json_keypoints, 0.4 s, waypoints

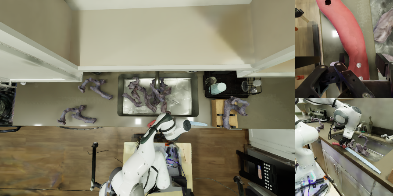R 336 -12 18, -1 40 -92, 100 -3 -2, 55. Camera 420 54 1150, 9 6 -99, 5 -100 -6
{"arm": {"points": [337.0, -60.4, 127.4, 299.1, -10.8, 18.4, 373.6, -13.3, 16.9]}}

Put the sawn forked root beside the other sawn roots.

{"arm": {"points": [341.4, -60.6, 126.9, 304.5, -11.1, 17.6, 378.3, -11.6, 17.4]}}
